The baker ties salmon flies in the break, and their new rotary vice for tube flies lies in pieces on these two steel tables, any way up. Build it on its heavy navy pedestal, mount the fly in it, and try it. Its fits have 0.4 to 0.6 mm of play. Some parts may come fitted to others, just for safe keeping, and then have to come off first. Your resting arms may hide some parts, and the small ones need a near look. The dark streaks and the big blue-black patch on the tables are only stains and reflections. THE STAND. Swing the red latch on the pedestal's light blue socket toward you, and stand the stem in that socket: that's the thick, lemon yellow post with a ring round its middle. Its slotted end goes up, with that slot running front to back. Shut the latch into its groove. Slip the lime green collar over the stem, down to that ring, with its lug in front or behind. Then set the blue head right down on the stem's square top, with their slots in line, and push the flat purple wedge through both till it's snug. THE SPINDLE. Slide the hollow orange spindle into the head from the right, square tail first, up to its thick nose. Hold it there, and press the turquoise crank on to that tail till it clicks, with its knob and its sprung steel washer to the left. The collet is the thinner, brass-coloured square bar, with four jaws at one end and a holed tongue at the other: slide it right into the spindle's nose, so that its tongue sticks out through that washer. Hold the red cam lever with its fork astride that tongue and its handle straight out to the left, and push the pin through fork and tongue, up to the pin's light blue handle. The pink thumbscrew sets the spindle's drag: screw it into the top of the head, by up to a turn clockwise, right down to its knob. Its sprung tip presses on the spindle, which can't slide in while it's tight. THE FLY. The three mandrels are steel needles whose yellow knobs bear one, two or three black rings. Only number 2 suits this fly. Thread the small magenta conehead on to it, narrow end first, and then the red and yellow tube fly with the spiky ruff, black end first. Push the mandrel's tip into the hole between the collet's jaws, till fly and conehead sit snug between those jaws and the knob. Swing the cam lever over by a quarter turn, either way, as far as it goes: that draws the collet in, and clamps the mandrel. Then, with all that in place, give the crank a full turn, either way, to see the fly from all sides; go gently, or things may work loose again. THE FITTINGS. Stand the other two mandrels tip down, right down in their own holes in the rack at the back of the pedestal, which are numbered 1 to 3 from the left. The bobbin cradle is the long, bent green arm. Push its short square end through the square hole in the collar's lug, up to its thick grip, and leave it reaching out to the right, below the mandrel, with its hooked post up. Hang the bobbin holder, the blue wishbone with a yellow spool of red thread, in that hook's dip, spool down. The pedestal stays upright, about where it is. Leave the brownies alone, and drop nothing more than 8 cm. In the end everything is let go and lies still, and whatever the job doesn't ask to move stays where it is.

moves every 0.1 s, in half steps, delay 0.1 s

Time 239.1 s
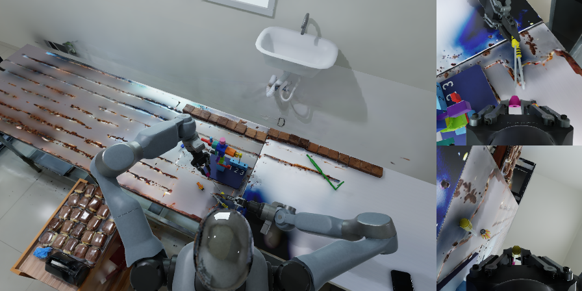C557 R510789369410508543477408468013e639725303 L494792392530591471420507441020e417687349

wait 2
R529492502494502497490
R557486506485506492490
R572474510485510492490
R543476504492506497490
R542478508489506495490
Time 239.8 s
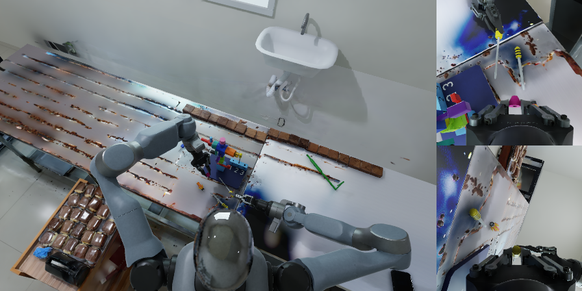C557 R520787370412516546471407478013e642722292 L494792392530591470420507441020e418687349

R556478510483508492490
R563470518485510492490
R552468529483512490490
R548466540478514487490
R530468530487510492490
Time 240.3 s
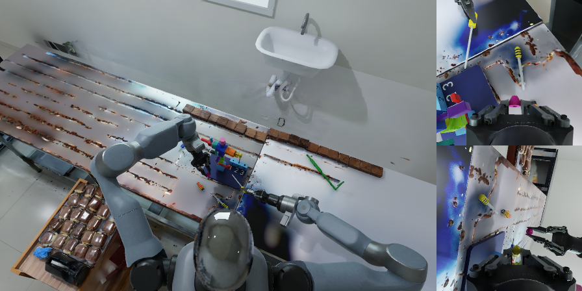C557 R535783376420535549461408501013e644721277 L494792392530591470420507441020e418687349

R525470535485512492490
R531474546474516489490
R517470536487510492490
R516474540487512492490
R521478552475518491490
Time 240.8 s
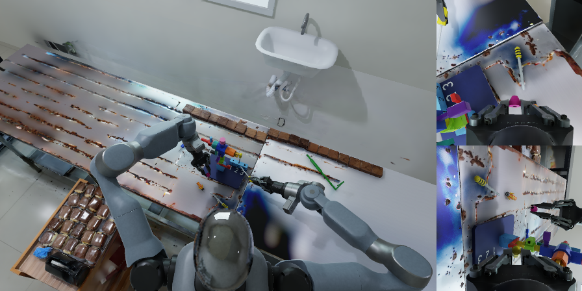C557 R541778385428547551456412519013e644719277 L494792392530591470420507441020e418687349

R522462570474522489490
R524466571474524489490
R516470560479520493490
R514474555481518497490
R513480549481518497490
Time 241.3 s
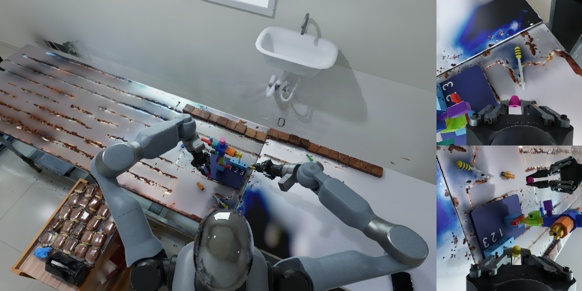C557 R545772399442564550457424548013e641709291 L494792392530591470420507441020e418687349

R511478549483518496490
R510476555480520499490
R509476561474524500490
R507476564472526500490
R504476560474526502490
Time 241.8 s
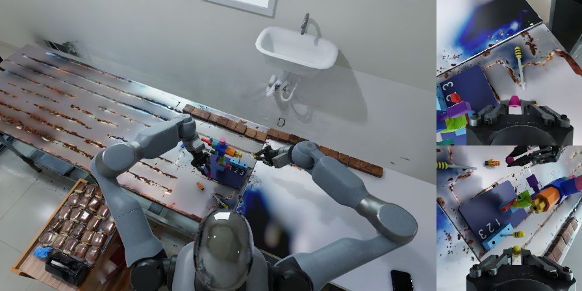C557 R547768413452577542469440574013e633700307 L494792392530591470420507441020e418687349

R499482555474526504490
R495488549472526504490
R488492542473524506490
R483494539473522508490
R478500529475520508490
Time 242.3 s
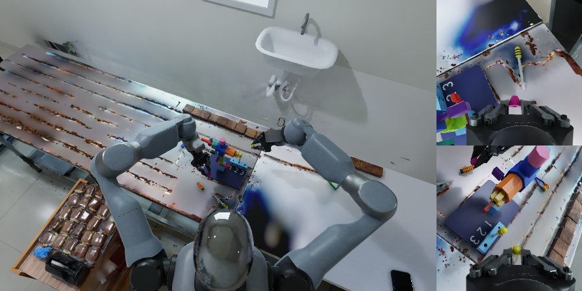C557 R544766424457585531489461592013e622694322 L494792392530591470420507441020e418687349

R475502522477520505490
R461510509477520507490
R448516503475520510490
R447522499475516508490
R456518500479512507490
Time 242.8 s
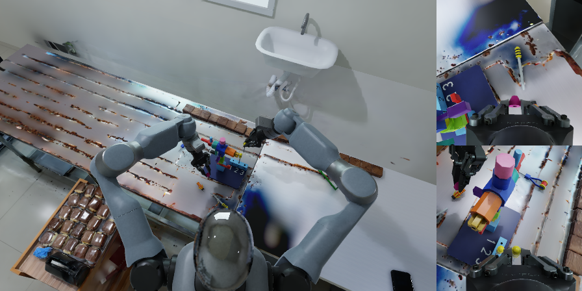C557 R534769426455588518507483598013e613694332 L494792392530591470420507441020e418687349

R466514501485510506490
R474512502488510504490
R484506500494504503490
R490506501496502503490
R492510501
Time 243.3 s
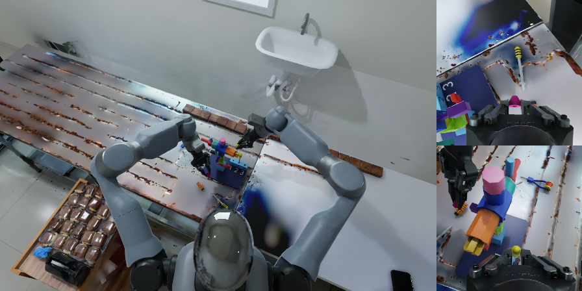C557 R528772425453588513514493599013e608696337 L494792392530591470420507441020e418687349

R490512499496502501490e487492506
R490510501496502501490e485488506
R497508505
R497506505500502502490
R494506501498502502490
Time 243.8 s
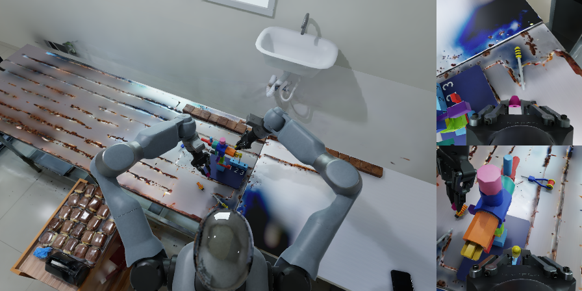C557 R526775425453588511515496599013e605695338 L494792392530591470420507441020e418687349

R494508499e488490504
R496504501498502500490e488486502
hold
R501498504
R501498504
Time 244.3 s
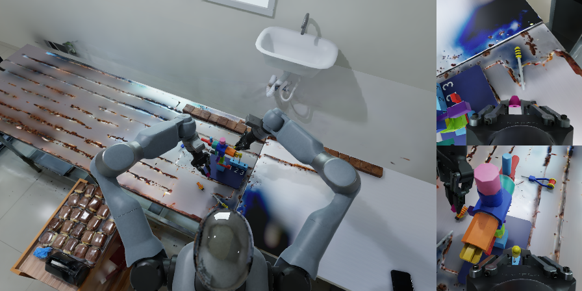C557 R525777425452587510517498599013e604695339 L494792392530591470420507441020e418687349

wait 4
R500506500
R498510500500500502490
R498512498
R499512496
R500508498
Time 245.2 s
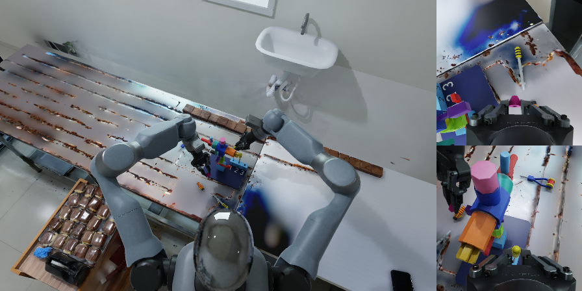C557 R525778426452587510517498599014e604695339 L494792392530591470420507441020e418687349

R502508498e496490499
R502508498e494488499
R502508500
R498506498
R500508498
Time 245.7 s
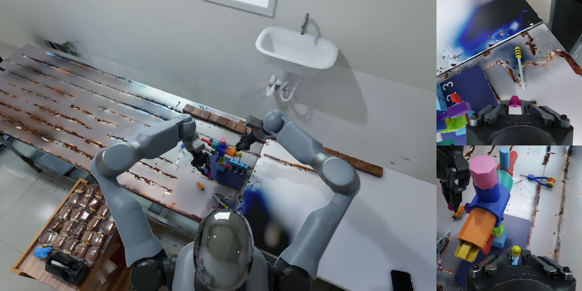C557 R525779426452587510517498599014e603694339 L494792392530591470420507441020e418687349

R500510498
R500510498
R500510498
R502510498
R502510498
R502510498
R502510498
R502508498
R502506498
hold
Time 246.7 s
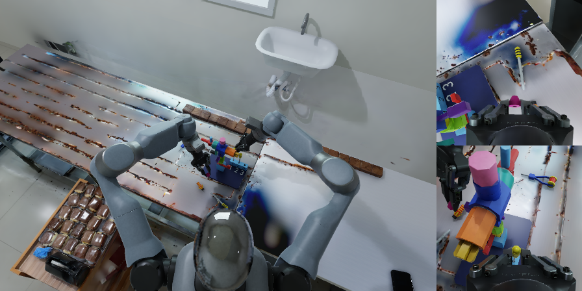C557 R525780425452587510517498599013e603695340 L494792392530591470420507441020e418687349

hold
R502508500
R502516500
R502516500
R502514500
R502512500500500502490
R502514500
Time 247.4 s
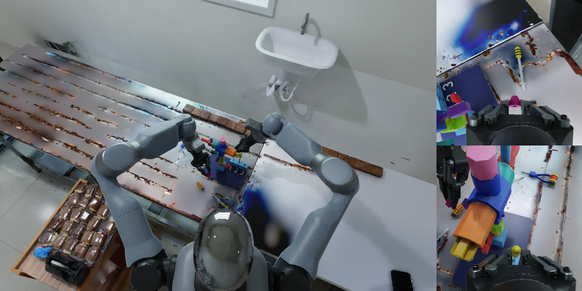C557 R525783425451587510517498599013e603696340 L494792392530591470420507441020e418687349

R502512500
R500510500
R500508500
R500508500
R500508500e494494501
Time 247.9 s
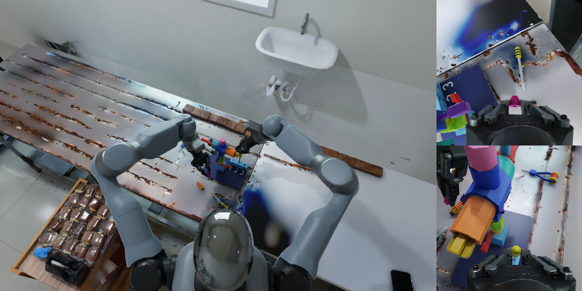C557 R525786425451587510517498599013e604697340 L494792392530591470420507441020e418687349

R500506500e494492501
hold
hold
hold
R500500502500500500514
R500500502500500500512
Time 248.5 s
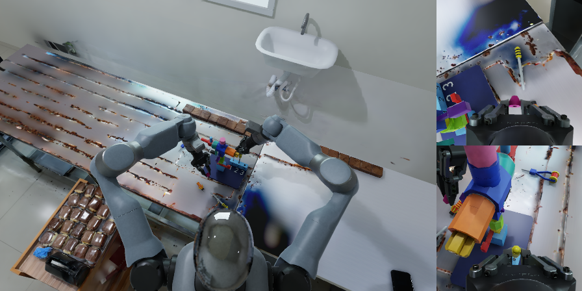C557 R525786425451586510517498599014e603696340 L494792392530591470420507441020e418687349

R498500500500500500510
R496498501
hold
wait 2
R516472496
R533444491
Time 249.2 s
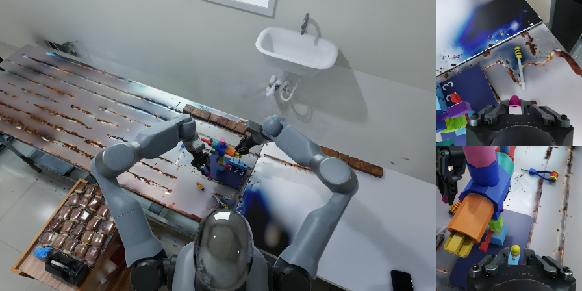C557 R525786425451587510516498599024e603695340 L494792392530591470420507441020e418687349

R540434496503492492505
R534446495503482481505
R524460499505476475500
R522466501504476473500
R516476500504476473500
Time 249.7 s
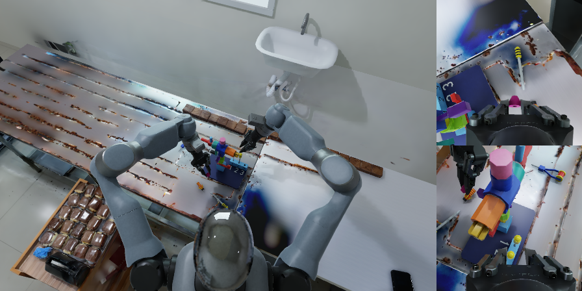C557 R533774423462592505502495600029e599687338 L494792392530591470420507441020e418687349

R514478502504474473500
R510490499504474473500
R506498501504474473500
R499512496502474473500
R495520497502476473500
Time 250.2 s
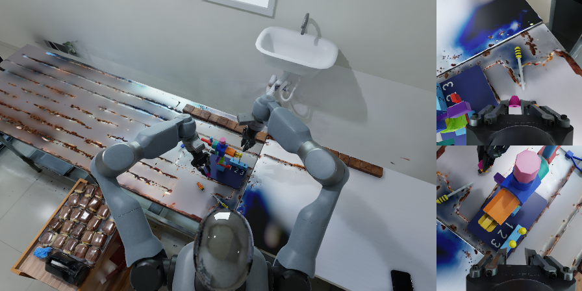C557 R534772422484599502477495597029e587681341 L494792392530591470420507441020e418687349

R497514496502486484500
R500512498501492492500
R504514499501494494500
R498516498501494494500
R498514498499496496500
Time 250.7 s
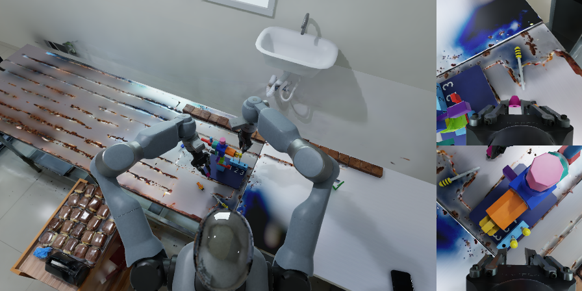C557 R533775422496600502466497594029e580680343 L494792392530591470420507441020e418687349

R500512498499496496500
R502512500
R500512498501496496500
R502512498501496496500
R499508496
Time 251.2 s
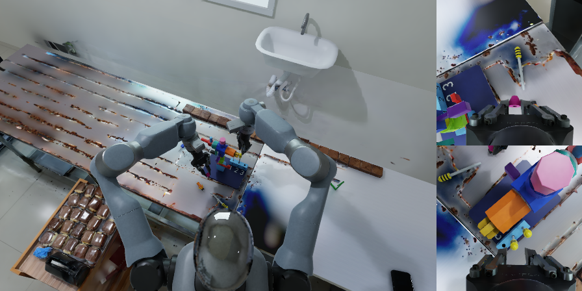C557 R533778422499600502463497593029e579680344 L494792392530591470420507441020e418687349

Re505508503
Re505508503
hold
hold
hold
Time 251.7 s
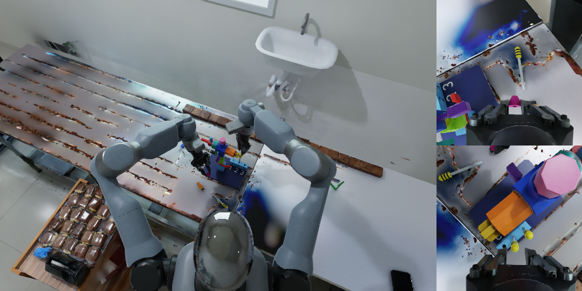C557 R532779422500600502463498593029e579681344 L494792392530591470420507441020e418687349

hold
R502512500500506500500
R500522500500514500500
R498542500498510500500
R500552500
R500538500
R500514500502500500476e511514505
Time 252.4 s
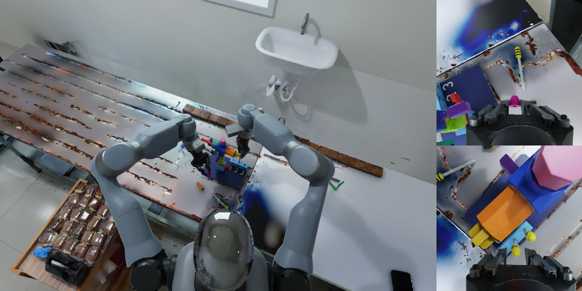C557 R533786421500600501468498595029e579684346 L494792392530591470420507441020e418687349

R498502502502500500476e510508501
R496502501500500502484
R496502501500500502492
R496502501500498500492
R496502501500498500492
R498490500
R498478500
R498466500
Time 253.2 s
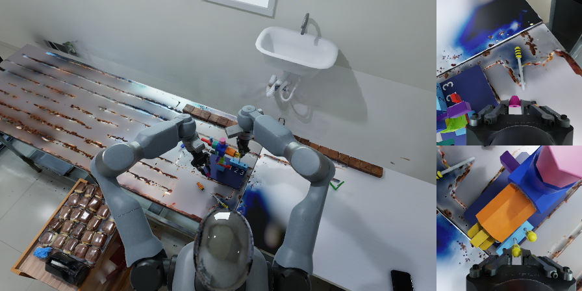C557 R533787422500600502468498595014e580685346 L494792392530591470420507441020e418687349

R498458500
R498458500
R498460500
R498472500
R501486504
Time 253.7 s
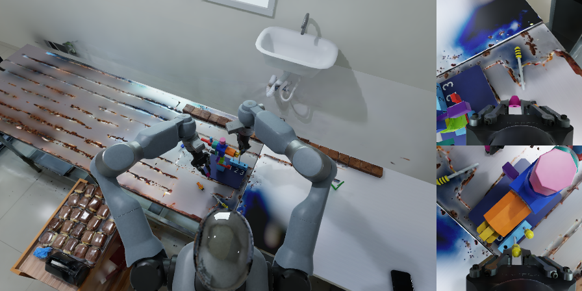C557 R533779421499600502468498595014e580682345 L494792392530591470420507441020e418687349

R502494502
R502496502
R502496502
R502496502
R500496502
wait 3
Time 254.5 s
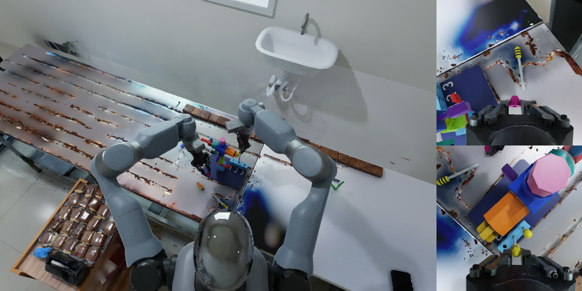C557 R533778422500600502468498595014e581682344 L494792392530591470420507441020e417687349

hold
R504492483496508515490 L497492496500494500490
R508482469492514529490 L495482495500486500490
R515478464491518536490 L493476493500484498490
R507478461491516536490 L493478491500484498490
R506480459491516534490 L491480491498484498490
R506480459491516534490 L493478491498484498490
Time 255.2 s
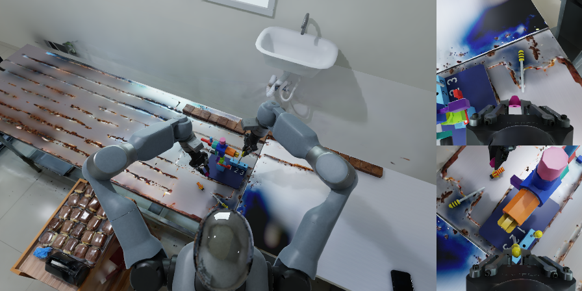C557 R535773414474596497481498598014e598684337 L493787391534590474427507432020e413684345

R506480459491516534490 L493478491500484500490
R505480461491516536490 L493476491500484500490
R500486460489516536490 L492476489500484498490
R498488460489516534490e558526456 L493478491500484498490
R493490461491516534490e554528454 L492478489500484498490
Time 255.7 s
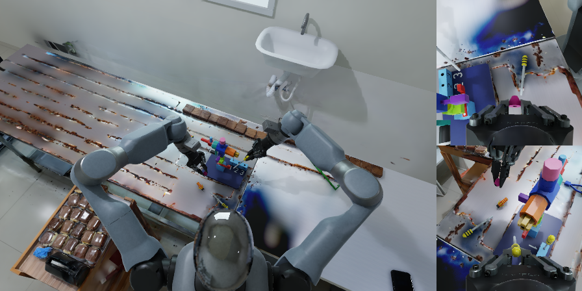C557 R537768405445583495496503600014e616691326 L491782389538590479438508422020e407681339

R493490461491516534490 L493478491500484498490
R488494459489516536490 L491478491498484498490
R482496460489514536490 L493478491498484498490
R478496461491514534490 L493478491500484498490
R477496463491516534490 L493478491500484498490
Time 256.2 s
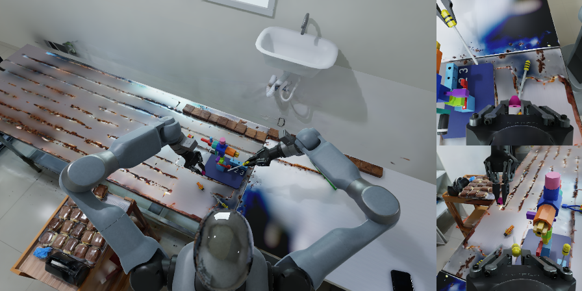C557 R535765396421562499508512599014e629700315 L489776387542589484450507414020e402679332

R472498461489516536490 L493478491500484500490
R470502462489516536490 L493478491500484500490
R468504462489514534490 L494478489500484498490
R467504462489514534490 L493478491500484498490
R465504463489516534490 L495480491500486498490
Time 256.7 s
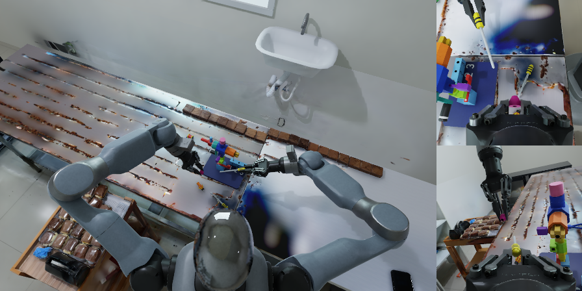C557 R528765388406532509518525595014e637711305 L487770385545589490465508407020e397677325

R464506461489516534490 L497482492500486498490
R476506471493508521490 L497492494498492500490
R480506474492506517490 L501494496500496500490
R479498483495510521490 L501494496500494500490
R478506475493510521490 L501492496500494498490
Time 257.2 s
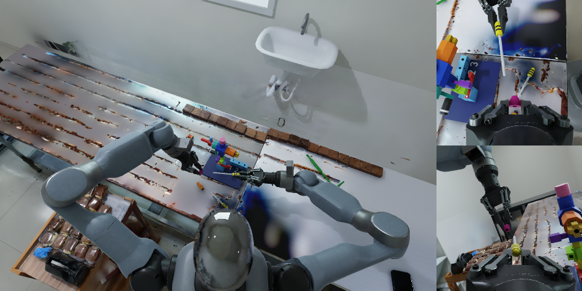C557 R522765382402511518521535591014e640717300 L487767383546589494472508404020e394677322

R487506482494506513490 L501494496
R490504487495504509490 L504498497
R491500491495506511490 L506500499
R488502488495504511490 L508500499
R490504487495504509490 L508500497
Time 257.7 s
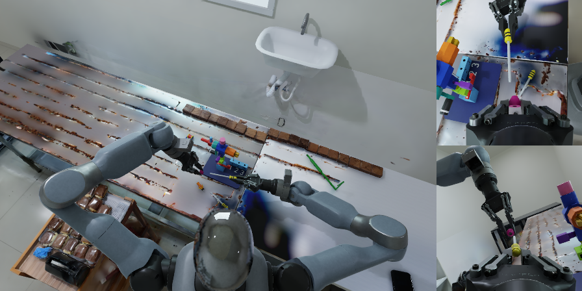C557 R519766379403502522521540589014e640720300 L488767383547588494473508404020e394677321

R491502491497504508490 L506500497
R490502489497504508490 L506500497
R493504491495504509490 L508500497
R493502491495502507490 L506500497
R495502493
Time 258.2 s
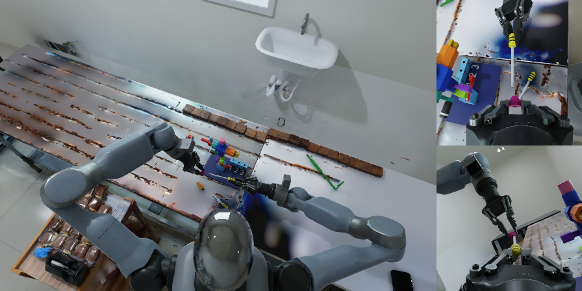C557 R518766377403496526521543588014e640722300 L490767382547588494473508404020e394676321

R495500497
hold
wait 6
L508500499502498500490
L516500498
L516498496502500502490
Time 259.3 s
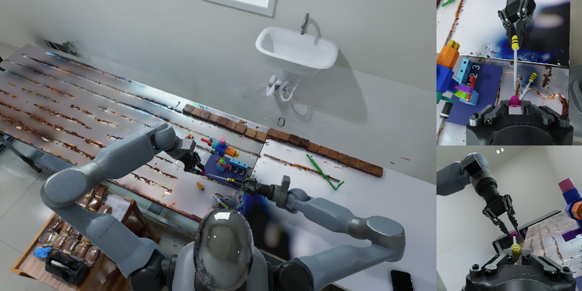C557 R517766377403495526521544587014e640723300 L491767382547588495474508404020e395676321

L510498499
L508498499
L506498499
L506500499
L506500497
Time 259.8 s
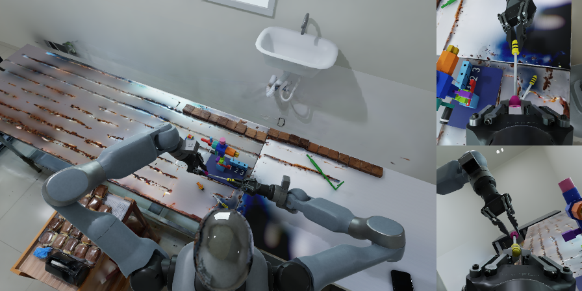C557 R517766377403495526521544587014e640723300 L493767382546589496474509404020e396675322

L506500497
L506500499
L508500499
L504500499
hold
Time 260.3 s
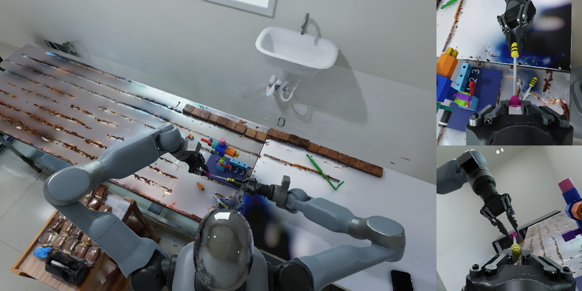C557 R517766377403495526521544587014e640723300 L495767381546589496474509404020e397675322

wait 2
L514500498
L529502494
L537502491
L535502491
L535502491
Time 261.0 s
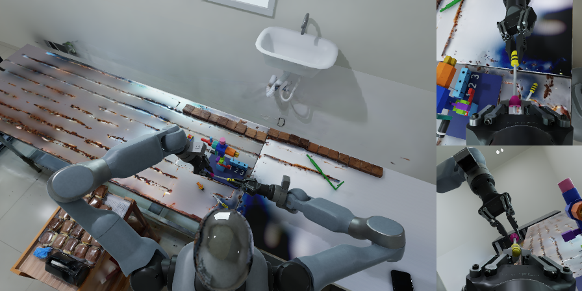C557 R517766377404495526521544587014e640723300 L501767380546589496474509404020e400673324

L535502491
L531502492
L527502494
L522502495
L512500498
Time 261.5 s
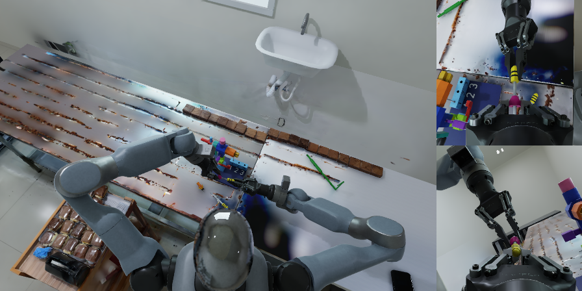C557 R517766377403495526521544587014e640723300 L508768377546589496474509404020e404672327

L510500499
L512500498
L512502498
L510502499
L510500499500500498490
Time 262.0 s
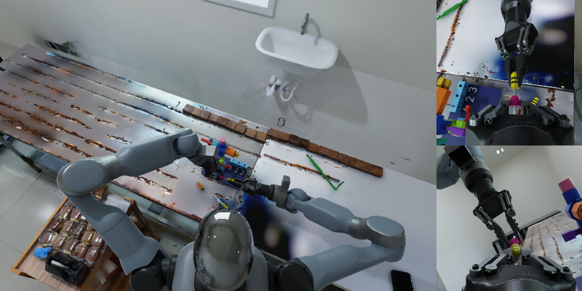C557 R517766377403495526521544587014e640723300 L511768377546589496474509404020e406671329

L510500499e512488498
L510500501e514484496
hold
hold
hold
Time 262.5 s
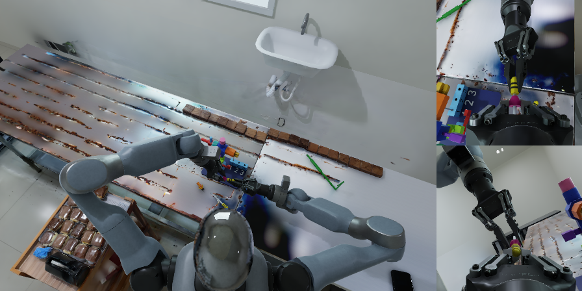C557 R517766377403495526521544587014e640723300 L513768376547588495474508404020e408670329

hold
hold
L498500502502500500514
L498500502502500500512
L498500500500500500510
hold
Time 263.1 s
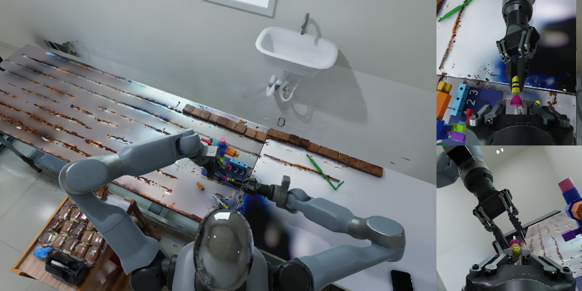C557 R517766377403495526521544587014e640723300 L513768377547588496474509404031e407669328

hold
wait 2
L488474500
L474446500
L481454507
R529502492 L481478511502500502500
